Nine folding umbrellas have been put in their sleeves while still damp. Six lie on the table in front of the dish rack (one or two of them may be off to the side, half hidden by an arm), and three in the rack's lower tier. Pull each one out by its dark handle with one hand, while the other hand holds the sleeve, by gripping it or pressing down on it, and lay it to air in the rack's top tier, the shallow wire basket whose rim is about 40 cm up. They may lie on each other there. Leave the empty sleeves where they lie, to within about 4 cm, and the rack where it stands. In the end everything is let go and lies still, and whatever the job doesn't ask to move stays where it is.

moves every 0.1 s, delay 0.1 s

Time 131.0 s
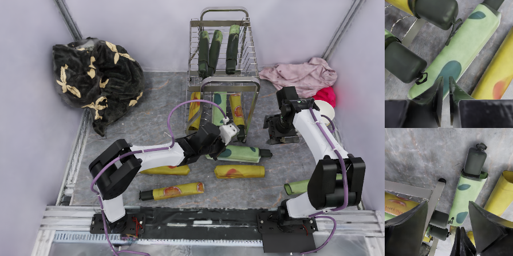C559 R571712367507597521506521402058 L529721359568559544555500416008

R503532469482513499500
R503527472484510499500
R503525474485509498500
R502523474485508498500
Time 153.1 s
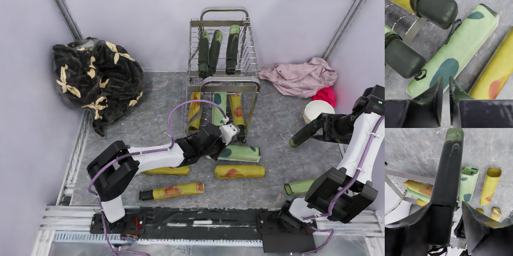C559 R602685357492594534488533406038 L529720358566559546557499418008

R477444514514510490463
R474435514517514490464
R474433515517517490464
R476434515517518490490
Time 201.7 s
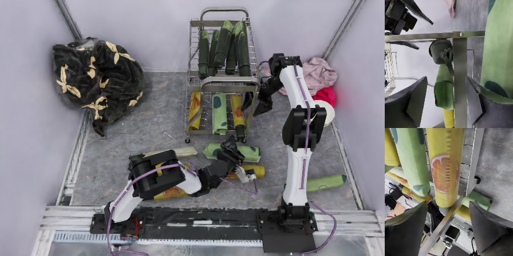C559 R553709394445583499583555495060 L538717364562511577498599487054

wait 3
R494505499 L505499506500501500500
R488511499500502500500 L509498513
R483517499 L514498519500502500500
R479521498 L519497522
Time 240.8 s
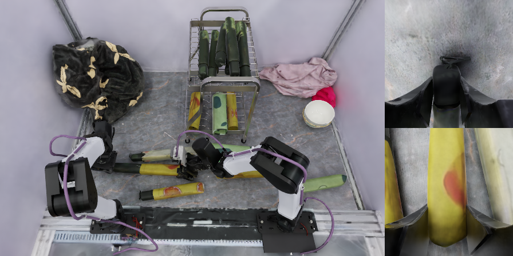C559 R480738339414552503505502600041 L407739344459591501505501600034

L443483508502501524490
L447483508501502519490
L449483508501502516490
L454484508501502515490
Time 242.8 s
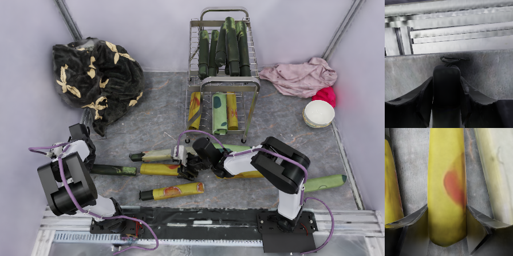C559 R480738339415552504506503600041 L382738343443582500507505600034

L493490511504500504490
L499495505
L502499501
L504500500
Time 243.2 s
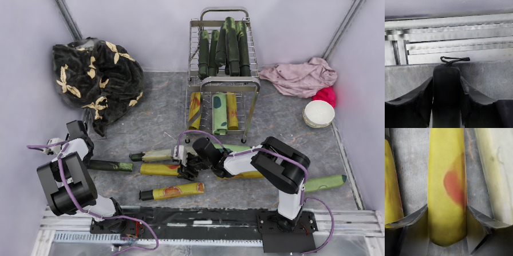C559 R480738339415552504506503600041 L379735346438578502506501600034

L504500500
L504500500
L503500500
L503500500
L503500500
L503500500
L503500500
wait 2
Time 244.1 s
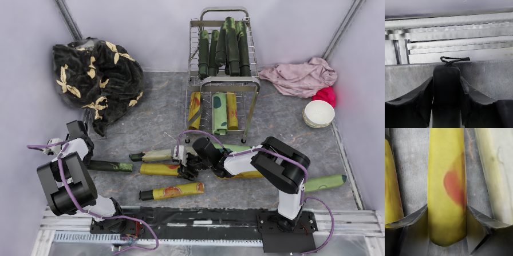C559 R480738339415552504506502600041 L379735346438579502506502600034

hold
hold
hold
hold
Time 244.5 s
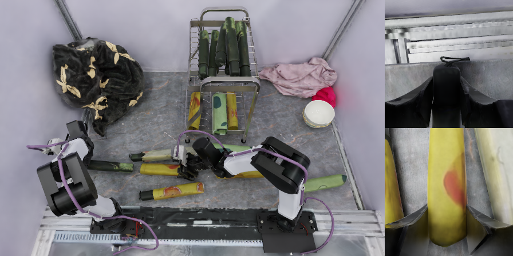C559 R480738339415552504506502600041 L379735346439579502506502600034

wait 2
R500501501500500498490 L499507499
R500502501500500496490 L499513498500500499490
R500502501500500497526 L499513498500500499517
R501502500500500497526 L500512498499500499517
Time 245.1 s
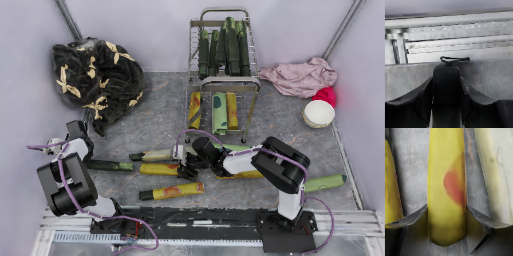C559 R480738339415553503505503600041 L379734347439579504506500600034

R502503500500501498525 L501513495498500499516
R500502502 L502513493497500499500
R500502503 L502514492496500499500
R500502503 L502514491496500499500
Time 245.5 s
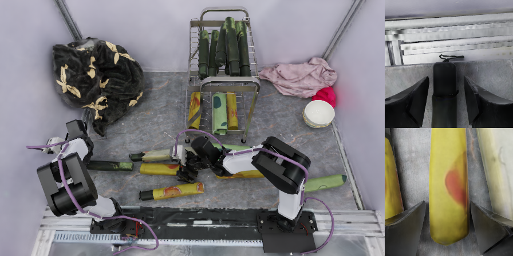C559 R481738339416554502505503600065 L379734348438578506506498600050

R500502503 L502514491496500498500
R505487503 L512512491496500492500
R508475503 L519506494497500486500
R509471502 L520502496498499486500
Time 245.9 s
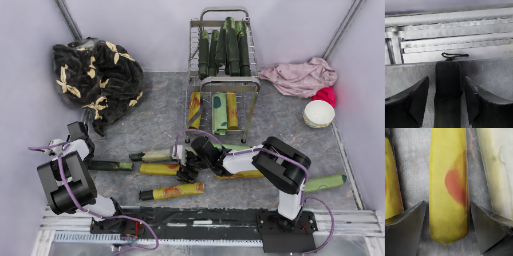C559 R482738339417556502505504600065 L381737346441580504507500600050

R505464502502500503500 L518500497498498486500
R500462505504500505500 L512497501500497488500
R498463506504499506500 L509497501500497489500
R495463507504499507500 L506497502500497490500
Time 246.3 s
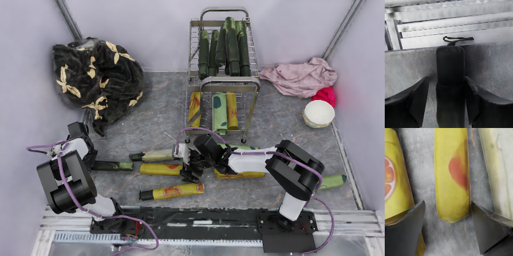C559 R486733337420560502507506600066 L386739345451587503509502600050

R493465507505499508500 L505496502500497491500
R492467507505499508500 L505496502500498493500
R491469506505498508500 L504495502500498494500
R491468507505498508500 L504496502500498494500
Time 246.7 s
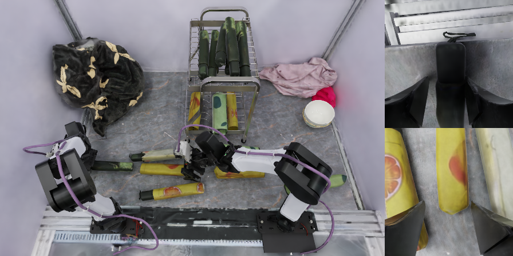C559 R488729337421561503508506600066 L387739345457590502508502600050

R490467508505498509500 L504496502500498494500
R490467508505498509500 L503496502500498494500
R489470507505498509500 L503496502500498495500
R487473506505498509500 L502495502500499496500
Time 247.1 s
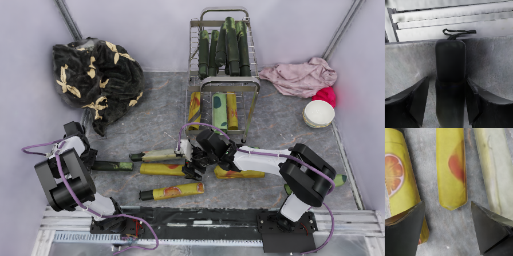C559 R489726338421562503508506600066 L388739345460592502507501600050

R487475506505498510500 L501495502
R486476506505498510500 L501495502
R486475507505498510500 L501495502
R486476507505498510500 L500496502
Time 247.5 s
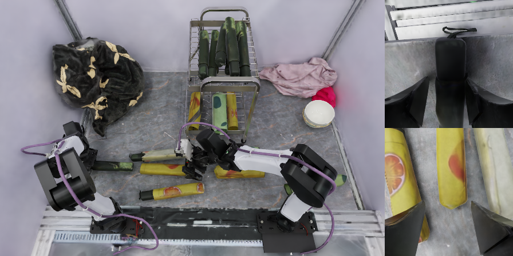C559 R490726337422562503508506600066 L388739345463593502507501600050

R486476507505498510500 L499497501
R487480506505498509500 L499498500
R490485505504499507500
R494492503502499504500
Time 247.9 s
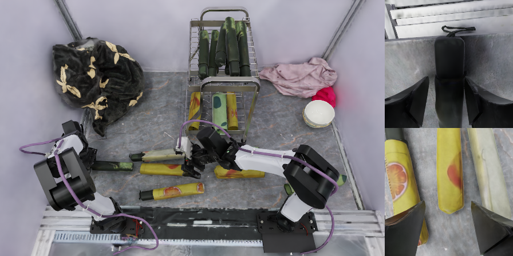C559 R487721339418557504507503600066 L388738345464593501507501600050

R497497502 L499499502
hold
R500502500
R501503499
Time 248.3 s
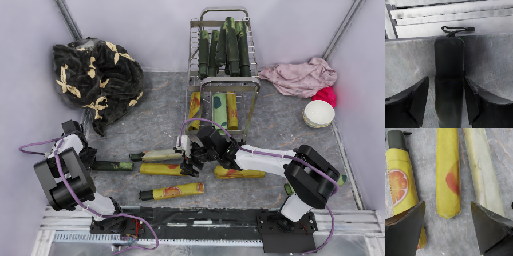C559 R485719339416554504506502600066 L388738345464593501507501600050

R502504499
R502504499
R501504499
R502504499
R502504499
R502504499
R501503499
R501503499
R501503499
R501503499
R501503500
R501503500 L496500500
R501503500 L493500500
R501503499 L493500501
R501503499 L494503500
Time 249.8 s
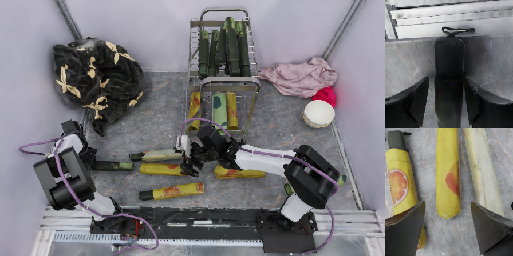C559 R485719339416554504506502600066 L388738345464593501506501600050

R501503500 L497505500
R502503500 L499508498499501500500
R502503500 L500508497
R501502500 L501507495498501499460
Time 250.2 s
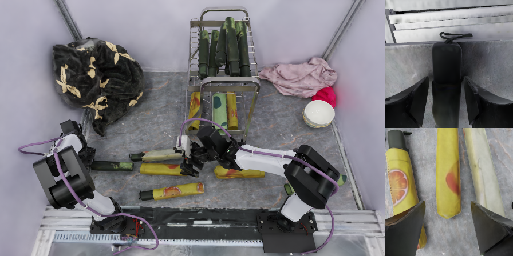C559 R486719339416554504506502600066 L387739346463593502505500600050

R501502500 L501505495499501499460
R501502500 L501504494499501500462
L501504494499501500467
L502504494499501499467
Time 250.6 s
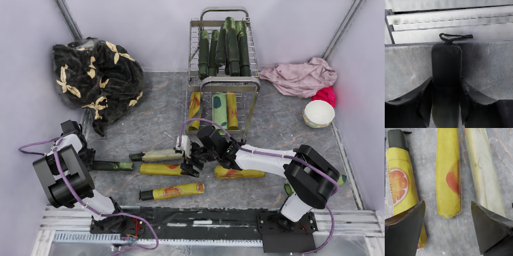C559 R486719339416554504506502600066 L387740347463593501505500600034

L502504494499501499467
L502504494
L502504494
L502504494
L502504494
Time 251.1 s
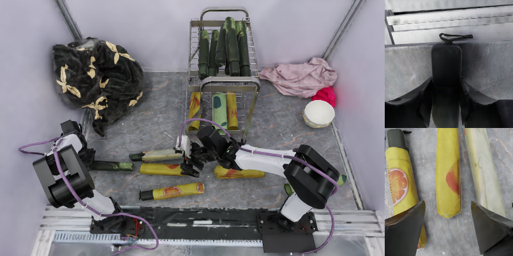C559 R486720339416555504506502600066 L387740347463593502506500600034

L502504494
L502504494
L502504494
L502504494
L504492495499500500507
L507480496
L508463496
L508445498
L509431501502500498500
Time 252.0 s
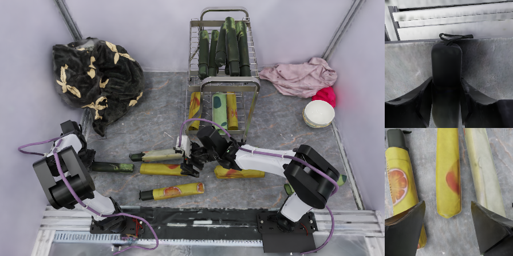C559 R486720339416555504506502600066 L388737344465594499506503600034

L512427503503499496500
L519431498502499489507
L528436493502500483500
L533438491506501479500
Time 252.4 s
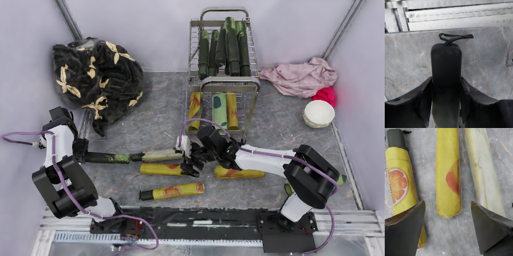C559 R486720339416555504506502600066 L388718348466594503506499600035

L535438491510501477500
L533438491515502477500
L532438493518504478500
L530440496521506481500
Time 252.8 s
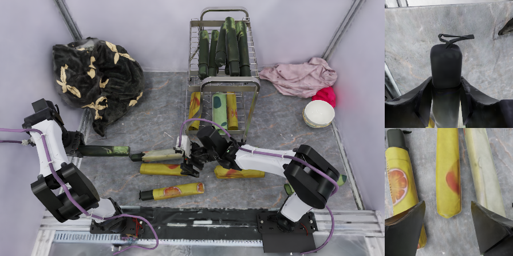C559 R486720339416555504506502600066 L392702346481598510504490599036

L528440499524506485500
L525454501519506489500
L522467502514506492500
L519478503509505494500
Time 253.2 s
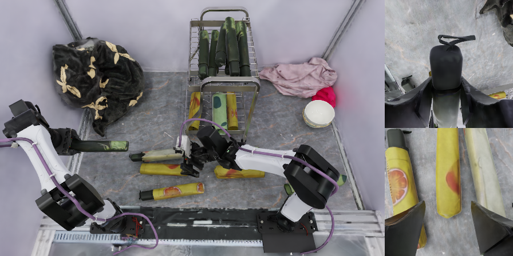C559 R486720339416555504506502600066 L395690345491596526503474597036

L515484504507504494500
L513484504507503495500
L512484504507503496500
L510486504506502497500
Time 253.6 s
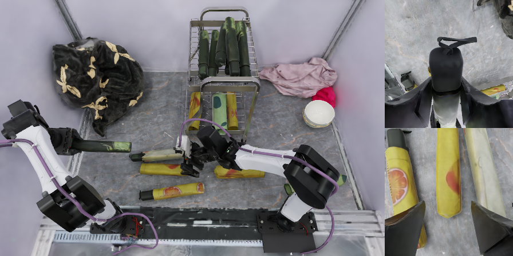C559 R486720339416555504506502600066 L397689345495596528505472596036

L508489503505501498500
L505493501503501499500
L503497501
hold
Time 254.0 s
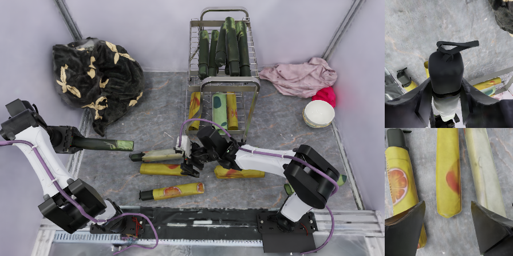C559 R486720339416555504506502600066 L400685346497594533505467594036

hold
hold
hold
hold
